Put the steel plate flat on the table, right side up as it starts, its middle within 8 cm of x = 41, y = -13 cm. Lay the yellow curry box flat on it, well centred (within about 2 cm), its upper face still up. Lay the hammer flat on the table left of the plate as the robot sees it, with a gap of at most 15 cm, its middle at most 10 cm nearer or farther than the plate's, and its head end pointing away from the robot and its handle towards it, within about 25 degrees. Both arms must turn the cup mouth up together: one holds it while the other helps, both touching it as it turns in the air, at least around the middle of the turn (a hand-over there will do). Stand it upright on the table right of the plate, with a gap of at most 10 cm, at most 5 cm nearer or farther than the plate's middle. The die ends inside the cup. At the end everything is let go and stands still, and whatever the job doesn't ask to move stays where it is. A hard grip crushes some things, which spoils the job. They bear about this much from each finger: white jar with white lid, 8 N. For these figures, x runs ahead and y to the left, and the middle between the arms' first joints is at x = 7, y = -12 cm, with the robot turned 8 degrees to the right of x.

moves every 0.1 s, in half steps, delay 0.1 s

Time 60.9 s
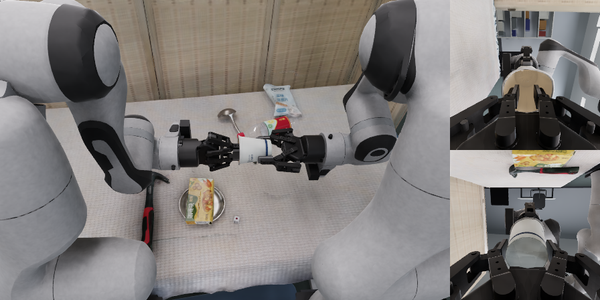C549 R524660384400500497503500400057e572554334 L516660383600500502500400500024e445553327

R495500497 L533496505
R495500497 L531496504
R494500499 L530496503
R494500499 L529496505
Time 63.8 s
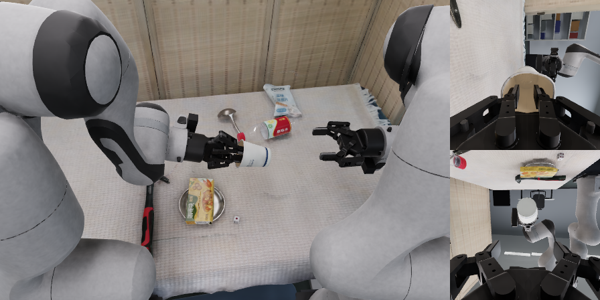C549 R562658388400500497503499400080e584560341 L518667386595530504530405502024e448549317

R521512503 L500518482500502557500
R517510501 L498520486500502557500
R517508501 L496520489501502555500
R517510501 L498522495501500555500
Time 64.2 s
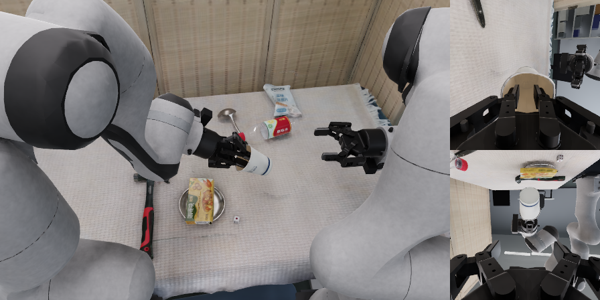C549 R563659389400500496504499400080e585561343 L519672385582557502557418503024e451547309

R513510501 L498522499501500554500
R508506502 L500524500501500554500
R503502499 L500526500501500554500
R500498500 L499528502499500555500
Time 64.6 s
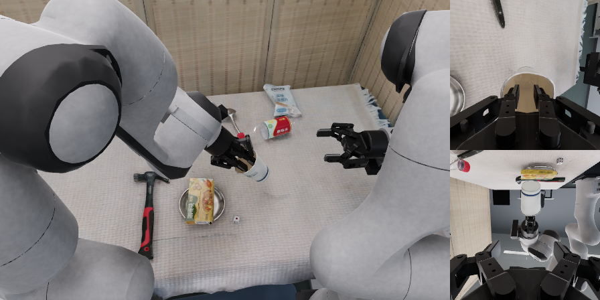C549 R565660389400499496504500400080e585563345 L520676384563578501578437503024e454547305

R498496499 L500530504499500555500
R498496499 L501536507500500553500
R498496499 L502540510500498553500
R498496499 L503546508498498552500
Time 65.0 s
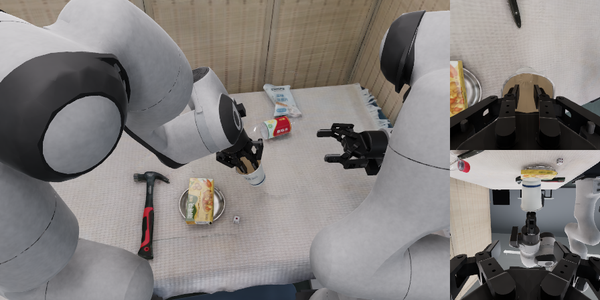C549 R565660389400499496504500400080e585563345 L521678384537593501593463503024e456547306

R498496499 L503546508498498552500
R498496499 L505548509497498545500
R498496499 L501550507494500541500
R498496499 L494550508493500530500
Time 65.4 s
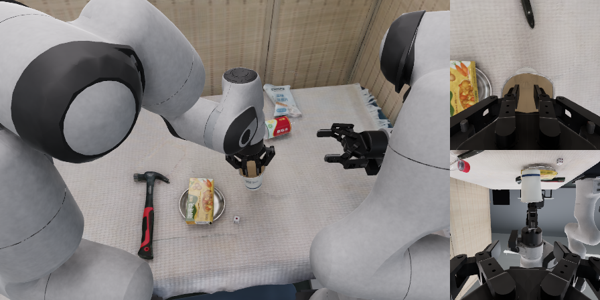C549 R565660389400499496504500400080e585563345 L523683384512599502599488503024e458549312

R498496499 L487548509495500520500
R498496499 L482542509496498514500
R498496499 L479534508498498510500
L480528506498498508500
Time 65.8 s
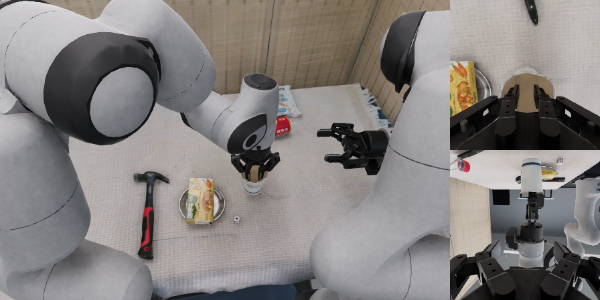C549 R565660389400499496504500400080e585563345 L524689384503600501600497503024e461551319

L481524507499500506500
L483526508
L485522508
L485522508
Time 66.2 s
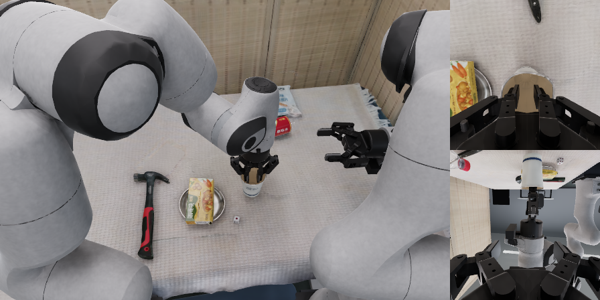C549 R565660389400499496504500400080e585563345 L523691384502600500600498503024e461552321

L487522509
L487518509
L487516509
L487512509
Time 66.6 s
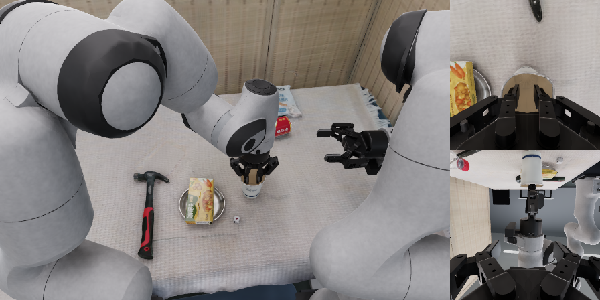C549 R565660389400499496504500400080e585563345 L523693384502600500600498503024e462553322

L485512508
L488510507501500503488
L492506503499500502488
L497504501499500502489
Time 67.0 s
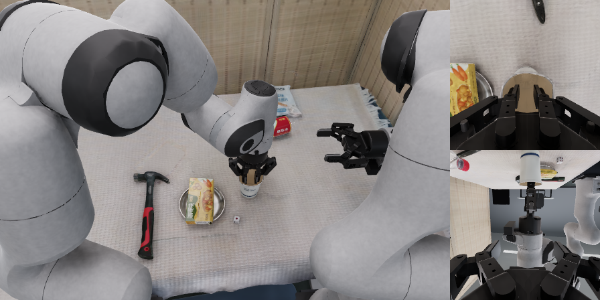C549 R565660389400499496504500400080e585563345 L522694385501600500600499504018e462553323

hold
hold
R500500500 L500500500
L500500500
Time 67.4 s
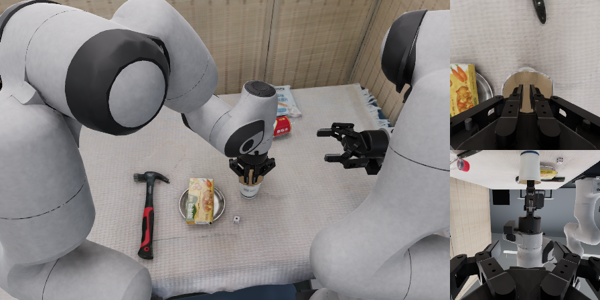C549 R565660389400499496504500400080e585563344 L522694385500600500600500503012e462553323

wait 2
L498486499
L498472499
L494444493
L492416485500504500500
L479414455500510500524
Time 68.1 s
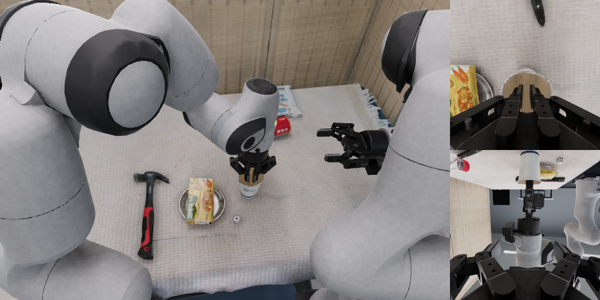C549 R565660389400500496504500400080e585562344 L522693386500600500600500504012e462553322

L469420426501518498524
L461442418501518498523
L449478406500520500511
L445506401498524499500
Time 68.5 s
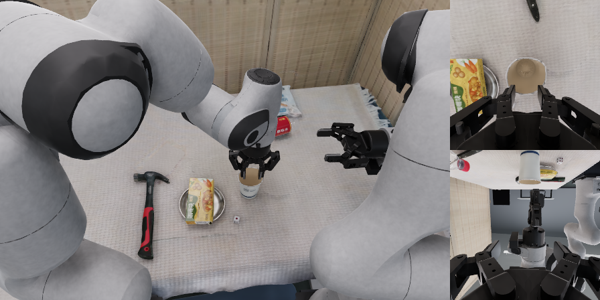C549 R565660389400500496504500400080e585562344 L521683381500600500600500497036e459549312

L447522405498524499500
L458540421500524496500
L465544437502522496500
L475544451502518496500
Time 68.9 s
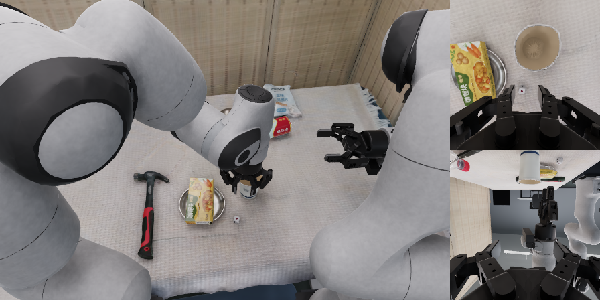C549 R565660389400500496504500400080e585562344 L515687369498600499599501487036e458547306

L480540462502516496500
L485536471502514496500
L489530477502512496500
L491528482501512498500
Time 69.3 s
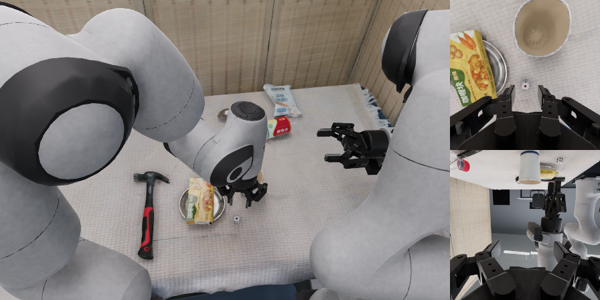C549 R565660389400500496504500400080e585562344 L513693364499600499598501481036e458547306

L492524483501510498500
L493524486501510498500
L492524485501510498500
L492524485501510498500
